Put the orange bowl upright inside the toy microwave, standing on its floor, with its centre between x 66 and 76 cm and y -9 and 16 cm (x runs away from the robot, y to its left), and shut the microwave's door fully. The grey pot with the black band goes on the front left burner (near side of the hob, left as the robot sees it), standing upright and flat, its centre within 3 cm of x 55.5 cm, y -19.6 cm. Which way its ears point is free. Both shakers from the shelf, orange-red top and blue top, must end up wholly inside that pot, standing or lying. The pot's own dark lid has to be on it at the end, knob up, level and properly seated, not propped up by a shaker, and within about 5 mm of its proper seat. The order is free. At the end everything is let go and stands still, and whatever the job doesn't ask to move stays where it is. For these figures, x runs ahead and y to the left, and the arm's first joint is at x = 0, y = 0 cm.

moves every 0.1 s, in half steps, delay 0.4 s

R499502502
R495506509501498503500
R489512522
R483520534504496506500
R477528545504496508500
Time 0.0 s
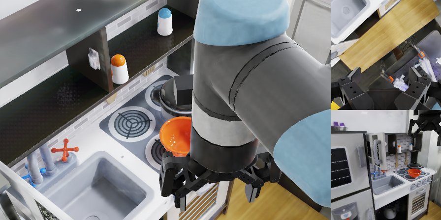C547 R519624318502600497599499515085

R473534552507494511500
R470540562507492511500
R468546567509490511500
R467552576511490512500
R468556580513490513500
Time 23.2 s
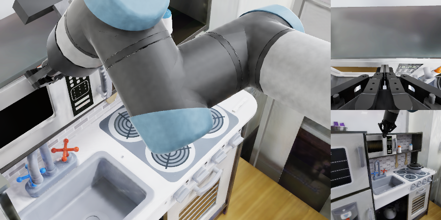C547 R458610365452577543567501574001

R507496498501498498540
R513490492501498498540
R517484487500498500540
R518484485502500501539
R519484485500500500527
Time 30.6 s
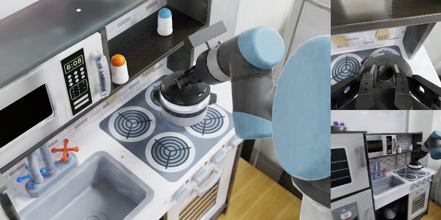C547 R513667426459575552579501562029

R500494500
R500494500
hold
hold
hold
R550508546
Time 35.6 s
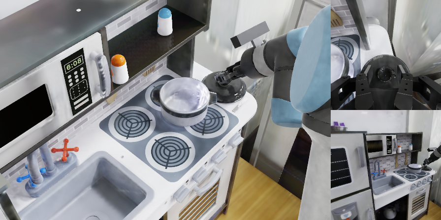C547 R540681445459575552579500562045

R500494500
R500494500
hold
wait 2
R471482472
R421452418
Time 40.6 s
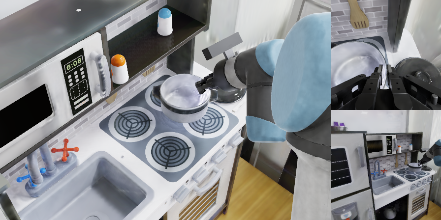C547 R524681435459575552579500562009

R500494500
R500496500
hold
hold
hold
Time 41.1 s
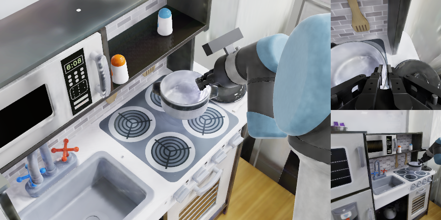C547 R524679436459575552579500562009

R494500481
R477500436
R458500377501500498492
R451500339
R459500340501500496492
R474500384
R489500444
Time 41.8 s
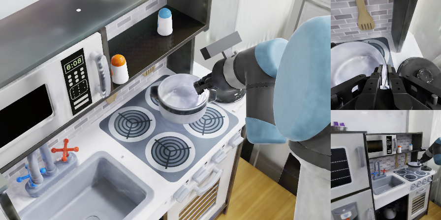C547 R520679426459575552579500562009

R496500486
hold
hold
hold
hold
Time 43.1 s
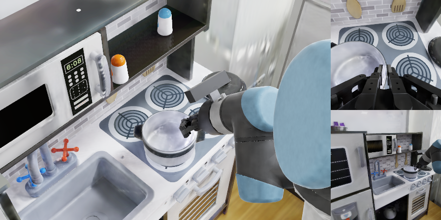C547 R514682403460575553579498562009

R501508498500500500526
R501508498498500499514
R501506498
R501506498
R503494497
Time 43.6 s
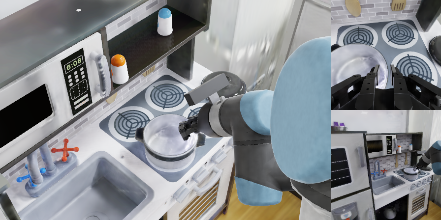C547 R514683403461575554579497562033

R506484496
R509476492
R509476492
R511476493
R511476493
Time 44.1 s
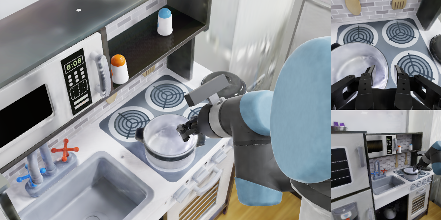C547 R515682403461575553579497562034

R511476491500500500516
R509476490500500500516
R511476491500500500515
R511476491
R508484494
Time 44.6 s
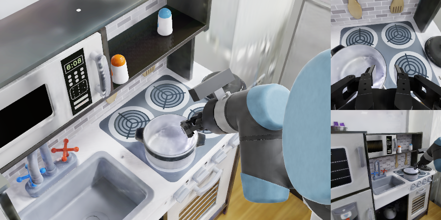C547 R517677401461575553579498562035

R503492497
hold
hold
R497496501500498500500
R490492505498492499500
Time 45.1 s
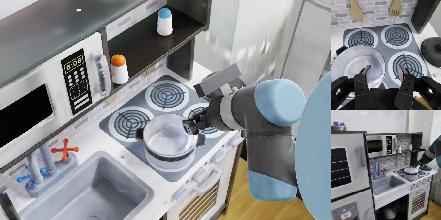C547 R518673400461575553579498562050

R479482512499482497500
R467468517497472497500
R457454517497466497500
R448440517496460499500
R445428514498456499500
R443416509499452502500
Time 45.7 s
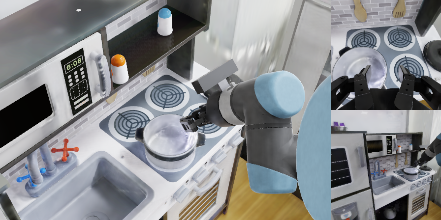C547 R516671401457576548573498569050

R442404502501454504500
R443396494502454507500
R447392489501458509500
R451394484503460509500
R457400482503466509500
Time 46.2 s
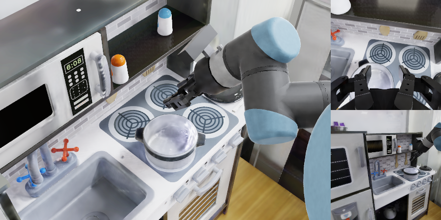C547 R504655403443577529545500589050

R464414480503472509500
R474432483504480508500
R483456488503488505500
R491478495502494501500
R496492499
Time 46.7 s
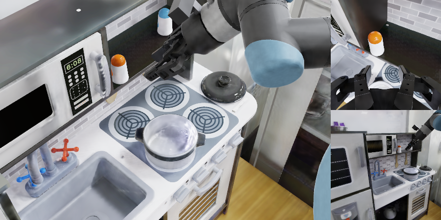C547 R493633400432572511517501598050

R498496499
hold
hold
hold
hold
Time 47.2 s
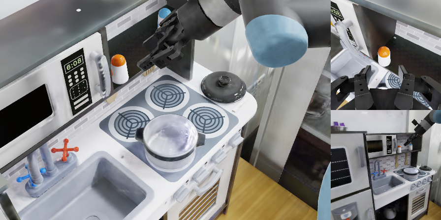C547 R491628398430571508512501599050

R490504499500502500486
R482508498500504500486
R475514498500508500487
R477518501500508500500
R476520503499508502500
R478520503497506501500
R478520503498508499500
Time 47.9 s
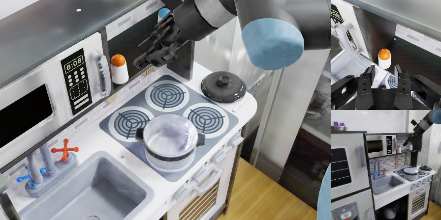C547 R489628398430571510514500599036

R478522503498508499500
R480520504
R484518503
R489514503
R491510503
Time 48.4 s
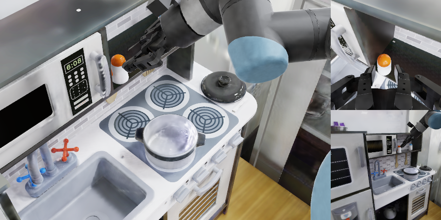C547 R483631399431571514520499598036

R495508503
R497506501
R499504502
R499504502
R499506502498500499464
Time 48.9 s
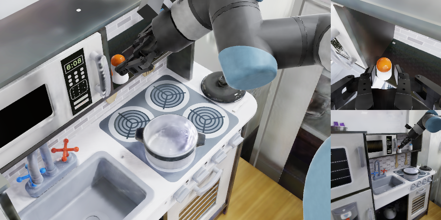C547 R481633399431571514520500598036

R500504500498500499464
R500502500500500500466
R500502500500500500472
R500502500500500500472
R500502500498500499472
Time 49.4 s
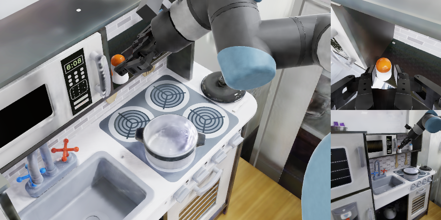C547 R481634400431571514520500598028

R509496497
R518488495
R525484495
R525482495
R525482495
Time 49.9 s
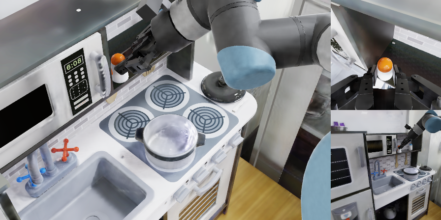C547 R481634400431571514520501598028

R525480493
R525480493
R525480493
R527480496
R527480496
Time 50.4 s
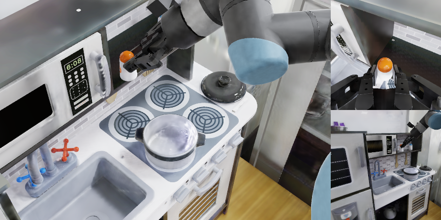C547 R486631399431571514520501598028

R527478494
R525478493
R516484495
R507492498
R502496501
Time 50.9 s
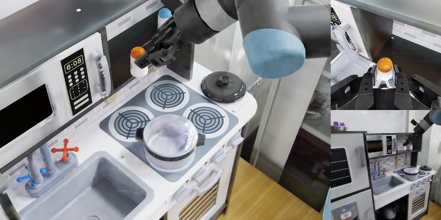C547 R492627397431571513520501598028

R502496501
hold
hold
hold
hold
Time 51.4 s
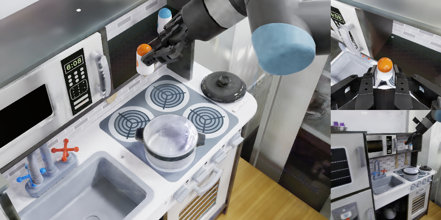C547 R494625397431571514520501598028

R500504500502502501490
R501518504501506498490
R503540509501510498490
R506562514499516497490
R508580515497520497490
R510592516497524497490
R511598512497528497490
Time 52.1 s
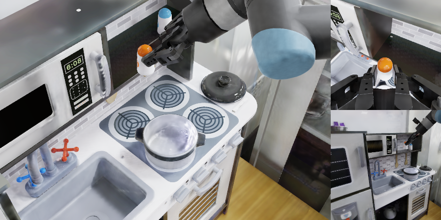C547 R494628398432571516523500597028

R513600506499530497490
R513596498498532499490
R515590492499532502490
R515582486499532504490
R516572484501528504490
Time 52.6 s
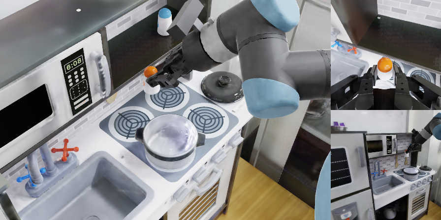C547 R497647401438573529541500591028

R514560482501526504490
R512546483501522504490
R507534483499518504490
R504522489499510502490
R502512494
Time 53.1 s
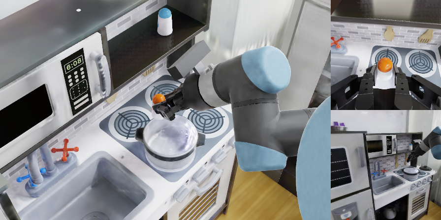C547 R501664398444571543561500579028

R501506498
R498506499
R498506499
R498504499
hold
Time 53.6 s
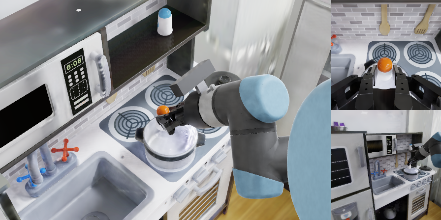C547 R502668396447570548567500574028

hold
R500512500
R500524500
R500532500
R500532500
R500532500
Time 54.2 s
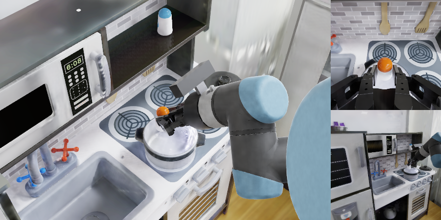C547 R502669396447570548567501574028

R498532499
R498532499
R497534501
R497530501
R496526501
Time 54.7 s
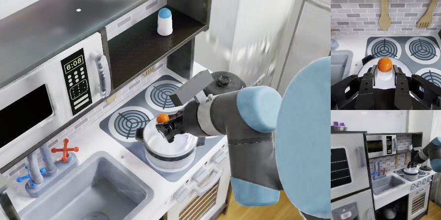C547 R502676396447570548567500574028

R497518501
R497516501
R497512501
R497510501
R499506502500500500514
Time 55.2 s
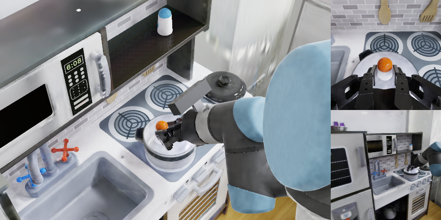C547 R501682396447570548567501574028

R499502502500500500511
R499500502500500500511
R499500502500500500505
hold
hold
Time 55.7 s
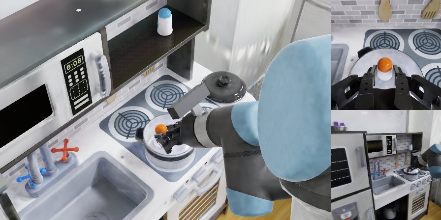C547 R501684396447570547567501574034

R503492499
R505482497
R506474496
R506472494
R506472494
R506470494
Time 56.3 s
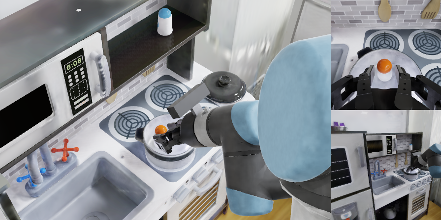C547 R501683396447570547567501574039

R506472494502500501511
R509472492502500501511
R509472492500500500510
R508470494
R504480495
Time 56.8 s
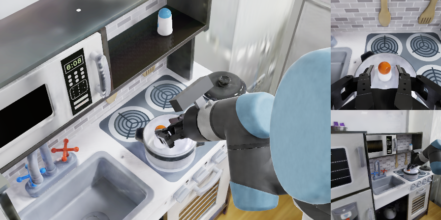C547 R502677395447570548567501574040

R503490499
hold
hold
R503482516
R514436561504502501500
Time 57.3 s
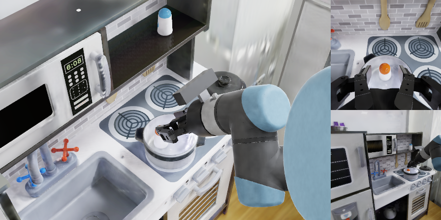C547 R503672394447570547568501574050

R529372612507506504500
R543316640508510507500
R552288632508510507500
R551298603506510506500
R537352562505506504500
R517428525
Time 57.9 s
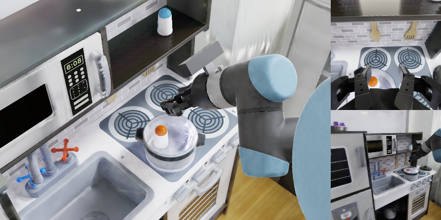C547 R507654410447568551570501572050

R504480506
hold
hold
hold
R494502506
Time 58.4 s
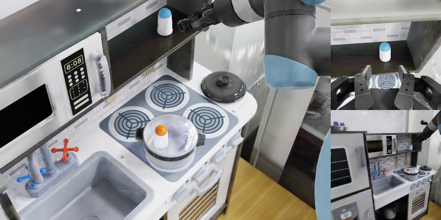C547 R514626424447565555573501569050

R487506515
R481510519
R481510521
R481510521
R481510521
R479512520
R479512520
R479512520
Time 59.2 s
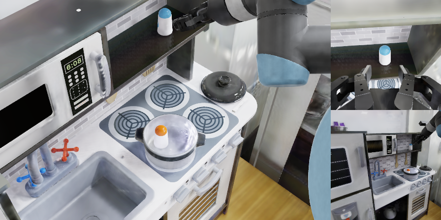C547 R511627428447564555573500569050

R479512520
R479514520
R479514520
R481514519
R481514519
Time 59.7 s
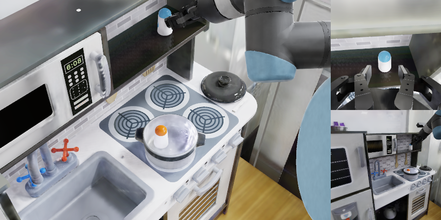C547 R507629432447564555573500569050

R481516521
R479516520
R482514517
R486512512
R491508510
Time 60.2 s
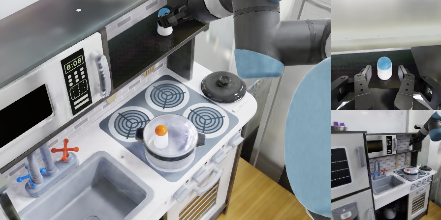C547 R503632437447564555573500569050

R491508508
R494506504
R495506503
R497502501
R497504501
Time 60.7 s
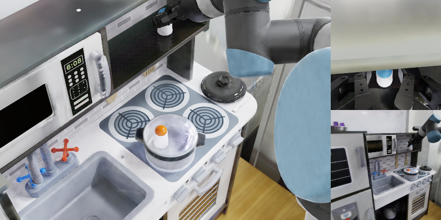C547 R500634440447564556573500569050

R497504501500500500460
R497504501500500500460
R497502501500500500460
R497500501500502500468
R498500499500500500471
